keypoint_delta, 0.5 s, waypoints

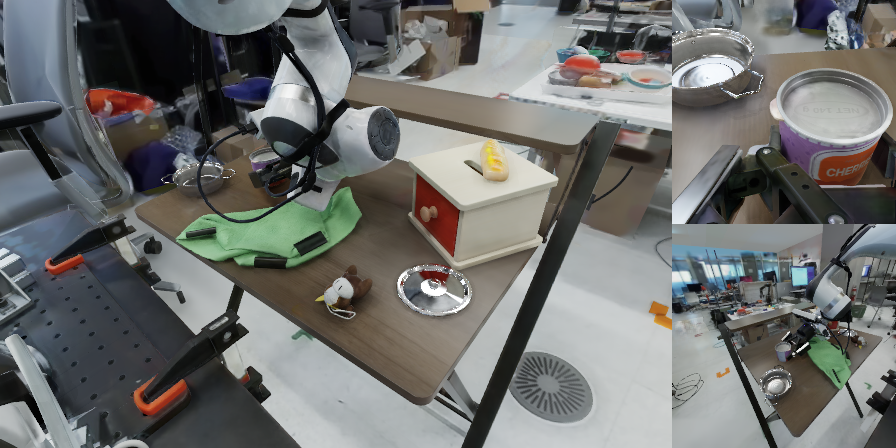R -155 371 715, -60 46 65, 73 -2 68, 64. Camera 393, -4 58 82, 100 6 0

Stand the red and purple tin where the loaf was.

R499507507531492535474495477
